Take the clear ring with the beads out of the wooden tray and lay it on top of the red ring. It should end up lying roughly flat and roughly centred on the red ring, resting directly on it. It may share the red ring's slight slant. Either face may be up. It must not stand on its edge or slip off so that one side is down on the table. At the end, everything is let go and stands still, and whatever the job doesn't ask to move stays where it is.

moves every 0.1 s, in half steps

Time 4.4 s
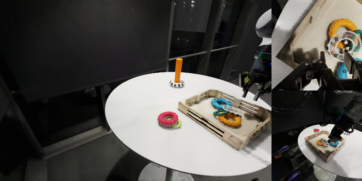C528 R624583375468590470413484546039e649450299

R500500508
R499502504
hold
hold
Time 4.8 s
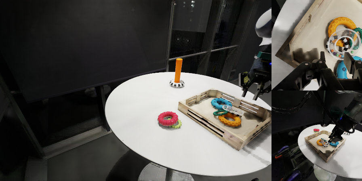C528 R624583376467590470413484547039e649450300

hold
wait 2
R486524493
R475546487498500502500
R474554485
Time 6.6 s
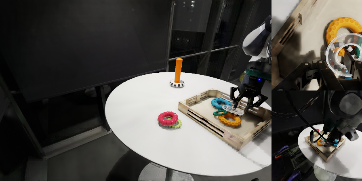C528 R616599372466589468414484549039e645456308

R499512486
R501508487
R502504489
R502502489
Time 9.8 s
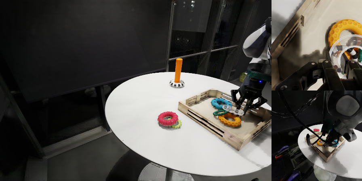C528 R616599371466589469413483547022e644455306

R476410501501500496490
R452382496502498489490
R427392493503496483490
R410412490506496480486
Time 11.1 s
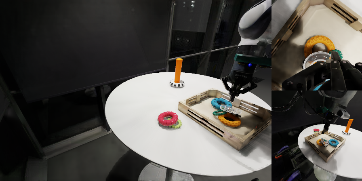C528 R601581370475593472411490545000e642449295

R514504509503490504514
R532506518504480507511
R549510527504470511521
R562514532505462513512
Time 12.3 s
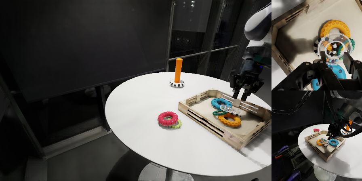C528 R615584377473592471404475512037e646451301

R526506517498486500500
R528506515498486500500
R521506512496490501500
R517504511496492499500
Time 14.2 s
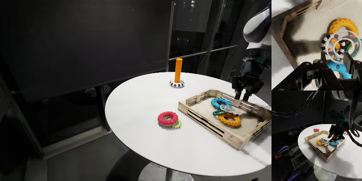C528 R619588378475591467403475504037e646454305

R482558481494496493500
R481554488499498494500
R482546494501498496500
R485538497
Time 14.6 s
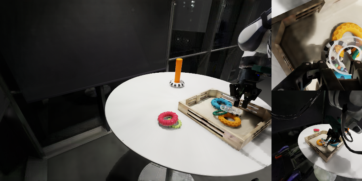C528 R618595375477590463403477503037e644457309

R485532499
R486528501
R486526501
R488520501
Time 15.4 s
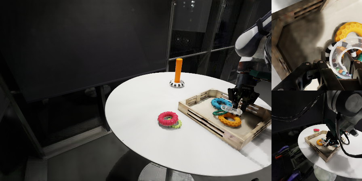C528 R617599374479590462402478502037e643458311

R487514499
R487510499
R488508501
R488508501
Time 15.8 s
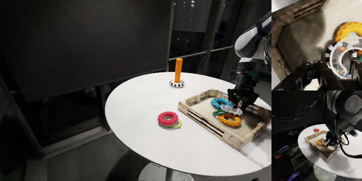C528 R617600374479590463402478502037e642459311

R488508501
R489506498
R491504496
R495502497
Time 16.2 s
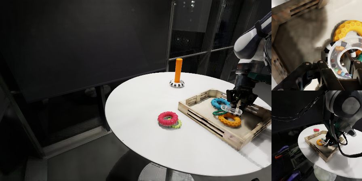C528 R616601374479591464402478502037e642459311

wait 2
R500496500
R502496500
R502496500
R502496500
R502496500
R502496500
R502496500
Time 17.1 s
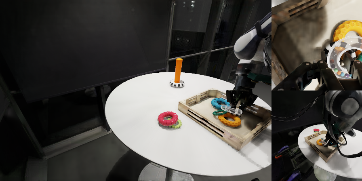C528 R615602374478591465403478503037e642459311

R502496500500500498463
R502496500500500498463
R502496500500500498466
R502498498498500498476
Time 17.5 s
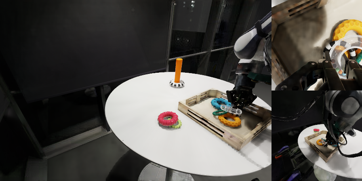C528 R615601374478591465403478503023e642459311

R502498498498500498478
R502500498498500498478
R502500498498500498478
hold
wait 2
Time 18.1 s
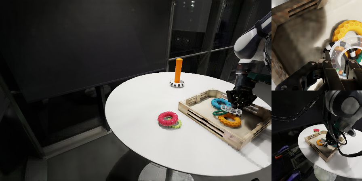C528 R615601374478591465403478503023e642458311

hold
R502470502
R502442502
R478410503503500495490
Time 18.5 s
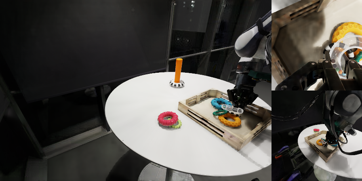C528 R616598374479591463402479503023e642457309

R454388504507498492490
R427402501510496488490
R409424497511496485490
R407450495509496484490
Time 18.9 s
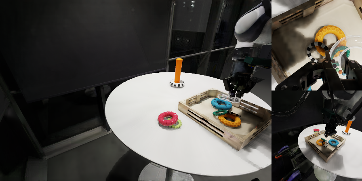C528 R608585374484593467401483502023e642452302

R405474495509496484490
R404486500509496484490
R407492503509496484490
R404496508511496483490
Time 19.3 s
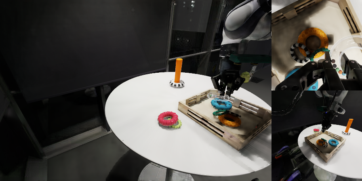C528 R593579372494596471400493499023e637451298

R400502511511496483490
R399508513509496484490
R395516514509494484490
R395520514508494482490
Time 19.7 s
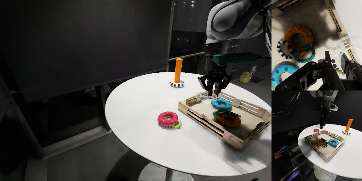C528 R579578371503597477400502496023e631453297

R395522514508496482490
R393524514508496482490
R390524513506496482490
R393526514507496484490
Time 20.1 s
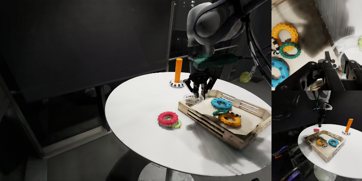C528 R566579371512598482401511495023e623457299

R391528515507494484490
R393532514506494482490
R397532514507496484490
R417530513506496489490
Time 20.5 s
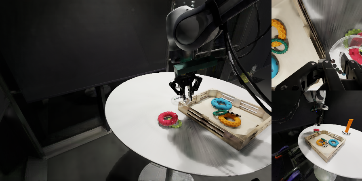C528 R552580371520597487402520494023e614464301

R427532511502498491490
R437530511501498494490
R443528512
R447528511
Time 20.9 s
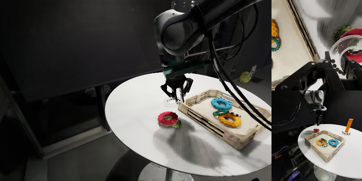C528 R545582372524596488403523494023e608469302

R451526508500498498490
R456524505
R460524502
R462524502500496498490
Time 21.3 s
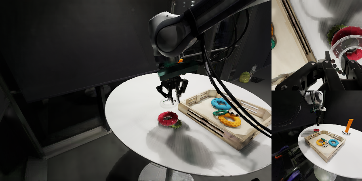C528 R541583373525596489403524494023e606473303

R464524502
R463522500
R469522500
R475520499
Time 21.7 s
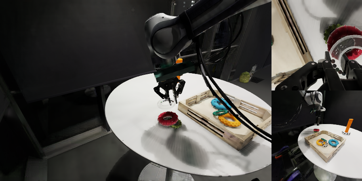C528 R539583373526596490403525493023e604475303

R480518500
R484518499
R484518499
R484518499
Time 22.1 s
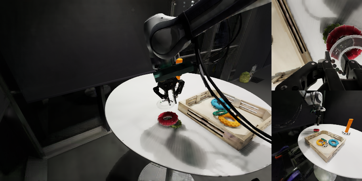C528 R538584373526596489403525493023e603476304

R485516499
R490512500
R494506501
hold
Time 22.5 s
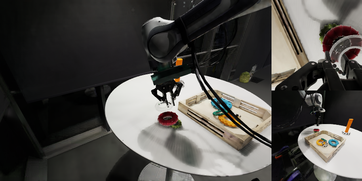C528 R536586373526596489403525492023e602478304

hold
R502496500
R504496499
R504498497
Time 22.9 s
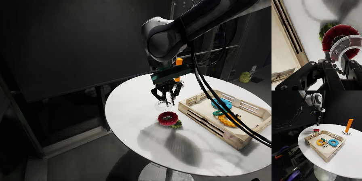C528 R536586373526596489403525493023e602479304

R504498497
R504498497
R503498495
R503498495
R503498495
R504498497
R504498497
R504498497
R511514492
R516528488
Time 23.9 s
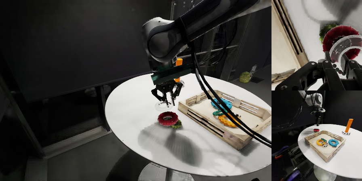C528 R537587372526596488404525492023e602478305

R516534488502500502490
R513538493
R509534496505500503490
R508526498505500503490
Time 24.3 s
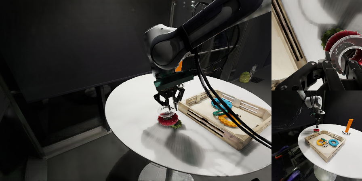C528 R539592370526596488404526492023e603478304

R504518501505500503490
R502516502505500503490
R501516504505500503490
R501512506505500503490
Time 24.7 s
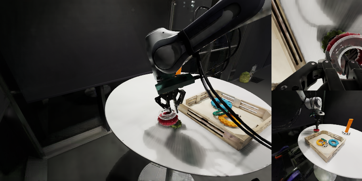C528 R540595369526596488404525492023e603478304

R499512506505500503490
R499510506505500503490
R498510509505500503490
R498508509505500503490
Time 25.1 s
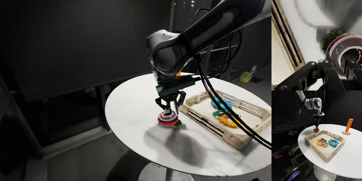C528 R541596369526596488404525492023e603478304

R498506509505500503490
R496504509505500503490
R496504509505500503490
R496502509505500503490
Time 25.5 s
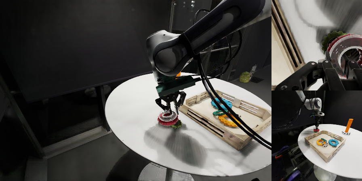C528 R541596369526596488404525492023e603478304

R496502509505500503490
R498502509
R501500506
hold
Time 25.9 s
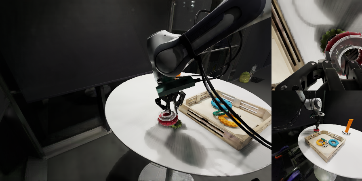C528 R540597370525596490403524492023e603478304

hold
hold
hold
hold
hold
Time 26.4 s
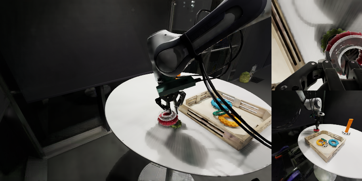C528 R540596370525596490403524492023e603477304

R500502500502502500518
R500502500502502500518
R500500500502502500518
R500500500500500498510
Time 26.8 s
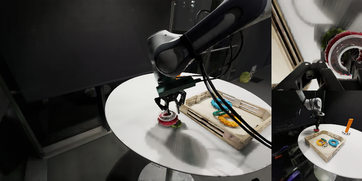C528 R540597370524596490403524492040e603477304

hold
hold
hold
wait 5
R493476504
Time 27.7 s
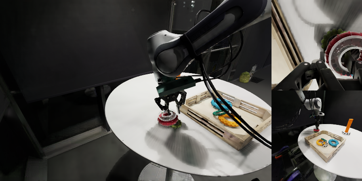C528 R541596370525596490403524492041e603477304

R487454507
R483420508500500500518
R485394507500500502518
R491374504500500502540
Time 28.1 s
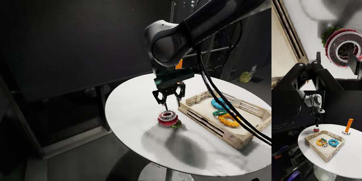C528 R539589371526596490403525492052e603476303

R496366501500500502535
R500404500500500502527
R502446498500500500518
R502484498500498500509
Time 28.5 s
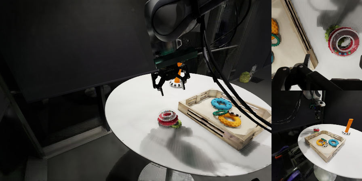C528 R538571371525596491403524493088e607470301

R502506500
R500512500
R502512500
R500510502
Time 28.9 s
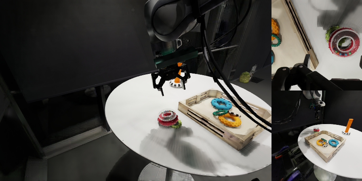C528 R538571371525596490403525493088e607470300

R500508502
R498504502
R496502503
R496500503
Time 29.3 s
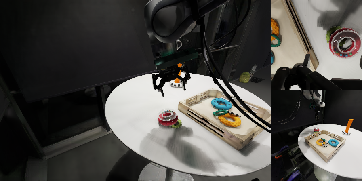C528 R539572371526596490403525493088e606470301

R496500503
R496500503
R496500503
hold
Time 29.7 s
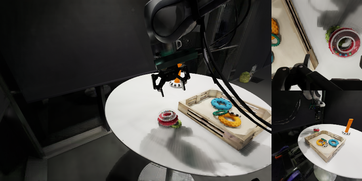C528 R538572371525596490403525492088e606470301

hold
hold
hold
hold
